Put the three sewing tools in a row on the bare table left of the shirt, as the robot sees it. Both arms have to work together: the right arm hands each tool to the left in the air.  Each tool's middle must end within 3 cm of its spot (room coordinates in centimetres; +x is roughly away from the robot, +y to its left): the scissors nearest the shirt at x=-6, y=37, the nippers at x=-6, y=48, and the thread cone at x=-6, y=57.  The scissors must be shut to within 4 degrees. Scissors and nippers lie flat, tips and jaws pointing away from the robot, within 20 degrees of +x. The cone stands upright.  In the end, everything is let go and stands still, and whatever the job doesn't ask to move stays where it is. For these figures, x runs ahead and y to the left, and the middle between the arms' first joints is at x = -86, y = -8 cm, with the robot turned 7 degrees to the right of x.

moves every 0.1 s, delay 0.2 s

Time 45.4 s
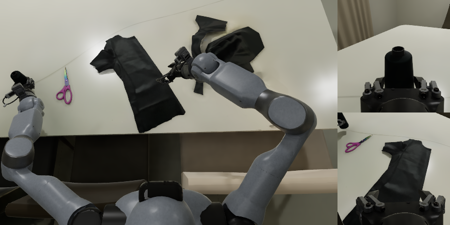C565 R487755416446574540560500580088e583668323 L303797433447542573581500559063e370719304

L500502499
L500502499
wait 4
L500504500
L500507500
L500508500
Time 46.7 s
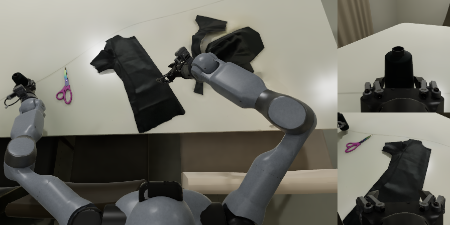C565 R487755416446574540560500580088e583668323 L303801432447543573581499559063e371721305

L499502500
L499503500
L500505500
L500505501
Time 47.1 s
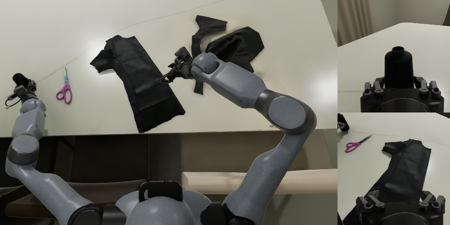C565 R487755416446574540560500580088e583668323 L303802432447542573581501559063e373721307

L500505501e506499508
L500504500e505497508
L499501501
L498501501
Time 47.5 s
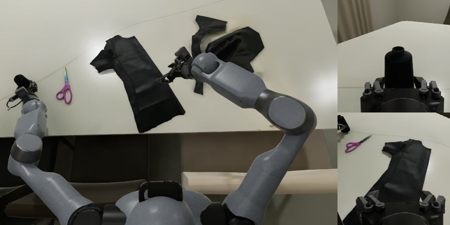C565 R487755416446574540560500580088e583668323 L303805432447543573581500559063e374722309

L499503500
L500504500
hold
hold
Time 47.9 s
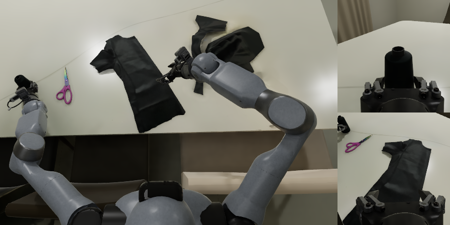C565 R487755416446574540560500580088e583668323 L302806432447543573581501559063e375722310

hold
hold
L500500500500500500528
L500500500500500500528
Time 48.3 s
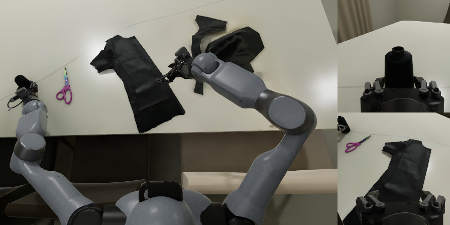C565 R487755416446574540560500580088e583668323 L303806433447542573581501559063e375723310

L500500500500500500524
L500500500500500500508
hold
hold
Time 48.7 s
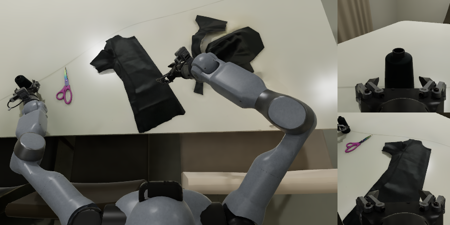C565 R487755416446574540560500580088e583668323 L303806433447542573581500559089e375722310

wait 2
L503498496
L506496492
L505496492
L505497493
L506497493
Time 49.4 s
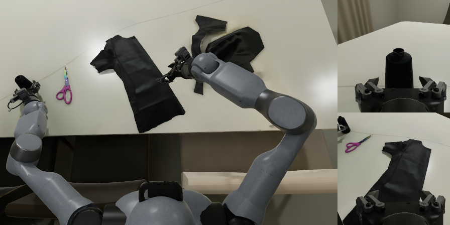C565 R487755416446574541560500580088e583668323 L304804431446542573581500559089e373719308

L505496492e497486497
L505497493e498487499
L504497495
L503498494
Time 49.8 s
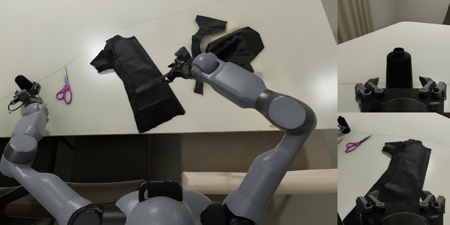C565 R487755416446574541560500580088e583668323 L306803428447542573581500559089e371715306

L502498495
L502498496
L502498496
L501497495
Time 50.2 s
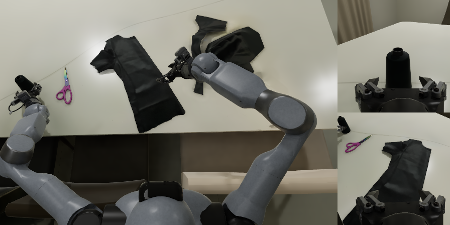C565 R487755416446574541560500580088e583668323 L308802427447542573581500559089e370713305

L502498495
L502498495
L502498495
L501497495e499492499
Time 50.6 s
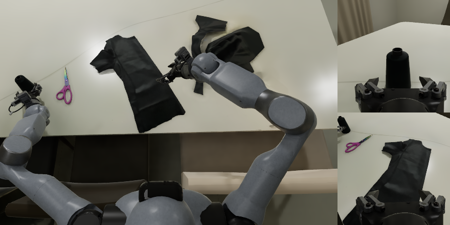C565 R487755416446574541560500580088e583668323 L309801425447542573581500559089e369711304

L502497496e500492500
L503498497
L504498497
L501498495
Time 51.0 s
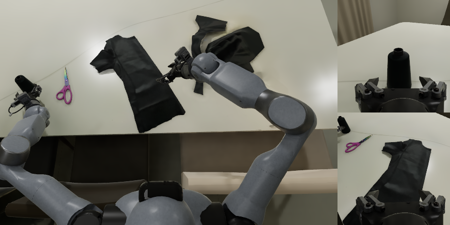C565 R487755416446574541560500580088e583668323 L310800424447542573581500559089e368709303

L500499496
L499500498
hold
hold
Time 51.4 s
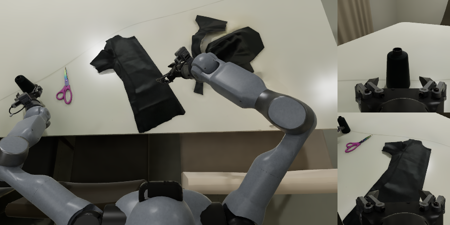C565 R487755416446574541560500580088e583668323 L310800423447542573581500559089e368708302

hold
R502500503e500501500
R507499510502500500500e503503500
R516498520505499501500e507506500
R526498527507498501500e511509499
R538501532508498500500e514512499
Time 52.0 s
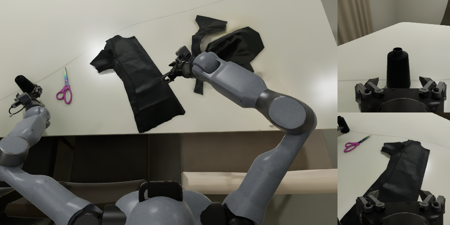C565 R490754420445572542559497581088e585669322 L310800423447542573581500559089e368708302

R546504534509497499500e517515499
R557510533509496497500e519517498
R567517529509494495500e520519497
R578524523508493492500e521520495
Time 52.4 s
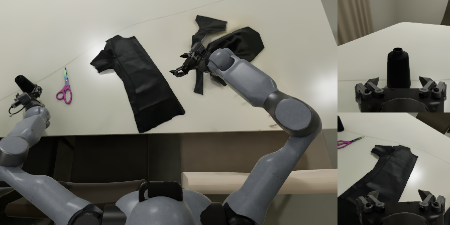C565 R508756431444568548553484584088e591675321 L310800423447542573581500559089e368708302

R588533514506493489500e522521494
R596541504503492486500e522521492
R604549491500491483500e521521491
R611553480497491481500e521520490
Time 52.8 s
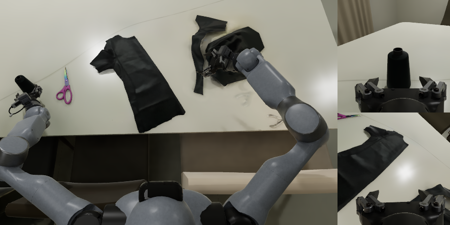C565 R542768435449572546537469588088e600683318 L310800423447542573581500559089e368708302

R615555468493491481500e520520489
R616553457490491480500e518519489
R616548449488493480500e517517488
R609540443487494481500e515515488
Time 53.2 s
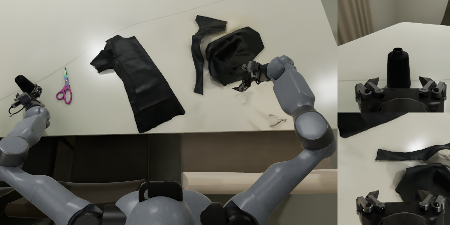C565 R587791420465588531512471595088e608690314 L310800423447542573581500559089e368708302

R600533441486495483500e513513489
R586525444486496486500e510512491
R571516452488497488500e508510492
R553509463491498491500e506506493
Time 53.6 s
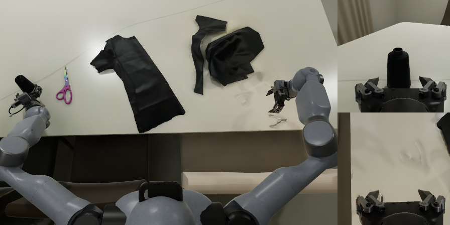C565 R628805394486599509498491600088e613696309 L310800423447542573581500559089e368708302

R530505478495500495500e504503496
R512502491e501501498
R503501498
hold
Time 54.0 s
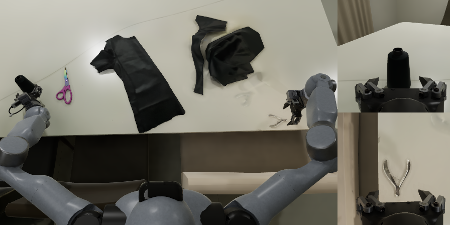C565 R642807384495600500496500600088e615698307 L310800423447542573581500559089e368708302

hold
hold
R501502500500500500490
R500503500500499500490
R500506501500498500474
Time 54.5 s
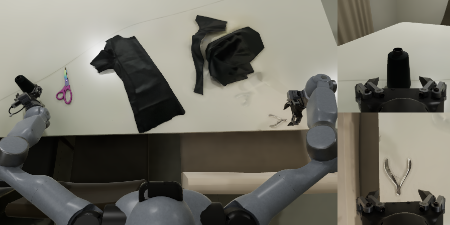C565 R642808383495600500497500600087e615698307 L310800423447542573581500559089e368708302

R500507502500498500479
R501508502500499500467
R500508503500499500477
R499509503501499500471
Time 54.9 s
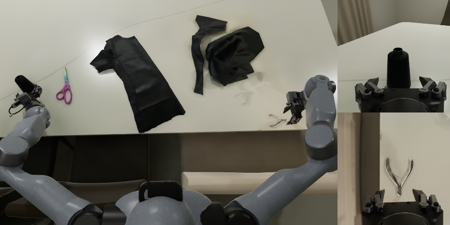C565 R642810383495600499495500600055e615699308 L310800423447542573581500559089e368708302

R499509503501499500481
R499510501500499500489
R499506501
R498504502
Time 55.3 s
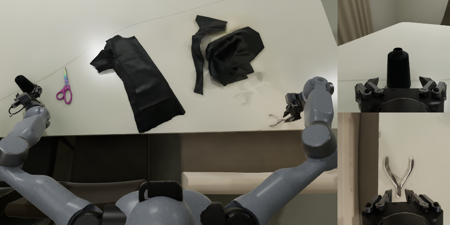C565 R643814383495600499493500600027e614701309 L310800423447542573581500559089e368708302

R499505503
R499506502
R498503502
R498503501
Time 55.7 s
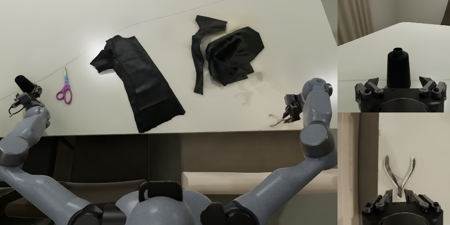C565 R643816384495600500493500600027e614703310 L310800423447542573581500559089e368708302

R498503501500499501473
R498503500500499501473
R497502500500500500484
R497502500500500500488
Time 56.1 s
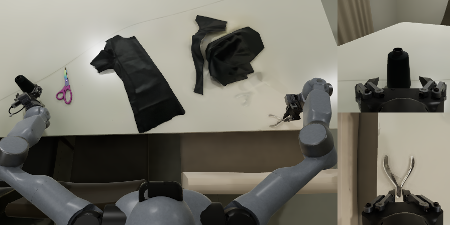C565 R643816384495600500493500600012e613703311 L310800423447542573581500559089e368708302

R498502500500500500489
R499502499500500500489
R499497499
R499492499
R500487500
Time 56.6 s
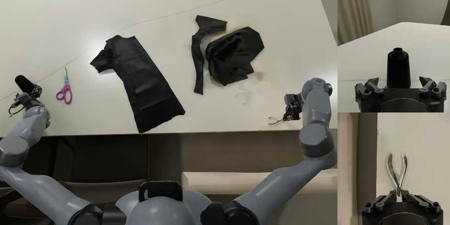C565 R642816384495600500493500600011e614702310 L310800423447542573581500559089e368708302

R502483501
R502485500
R502491500
R503496500e498496502
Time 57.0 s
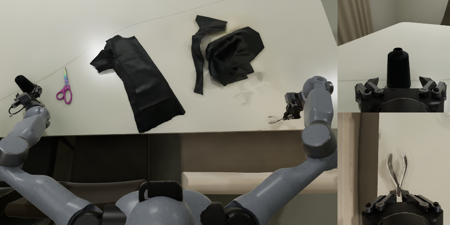C565 R642811384495600500493500600011e614700309 L310800423447542573581500559089e368708302

R503498499
R502497502
R501497503
R501497502
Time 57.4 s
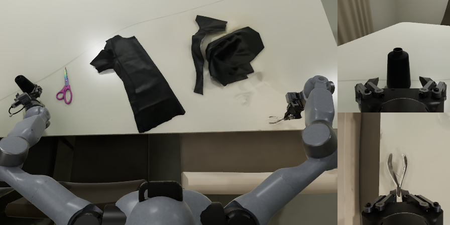C565 R642811383495600499493500600011e614699309 L310800423447542573581500559089e368708302

R501497502
R501498501
hold
hold
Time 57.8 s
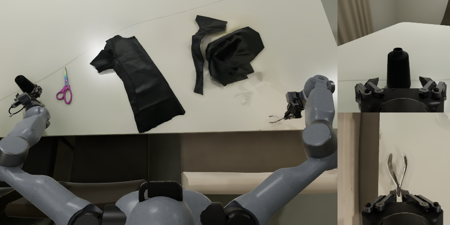C565 R642811384495600500493500600011e613699310 L310800423447542573581500559089e368708302

R486498511501498500490e496499505
R444491540504492500490e485495516
R381480574508483500490e470489530
R405483554507486501490e477491522
R377475553509483501490e471488523
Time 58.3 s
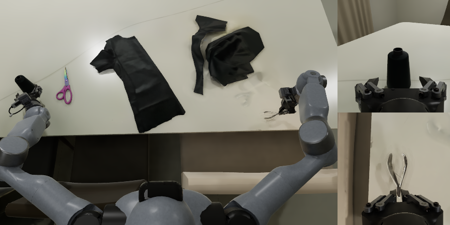C565 R622807400497600504483495598011e608697315 L310800423447542573581500559089e368708302

R331460558514478498490e456485531
R347465546511478502490e461487526
R344458523513478502490e461486521
R328447511519478500490e454486521
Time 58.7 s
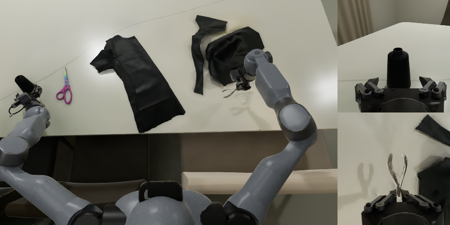C565 R564793423493598519456480588011e593692327 L310800423447542573581500559089e368708302

R344455500513477503490e459487518
R373458483511481503490e466489511
R391459482514486502490e468492509
R402468476509485504490e473493507
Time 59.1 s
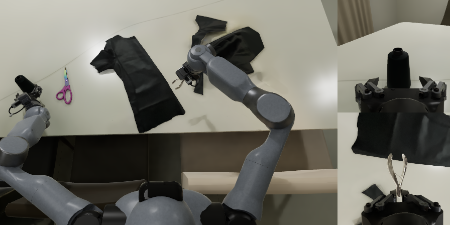C565 R515776428490592538439464571011e578687334 L310800423447542573581500559089e368708302

R456485484504492502490e489497502
R490495498e498500501
R488498495
R498500498
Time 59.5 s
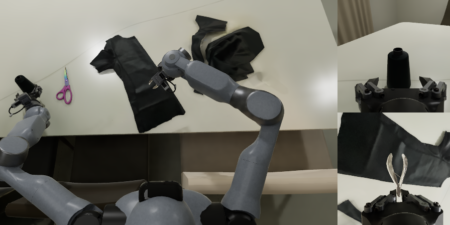C565 R486766422481588544430456556011e571685336 L310800423447542573581500559089e368708302

hold
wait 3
L508502502499501499500e500499500
L529506508497506499500e500498500
L560509518495513499500e501495501
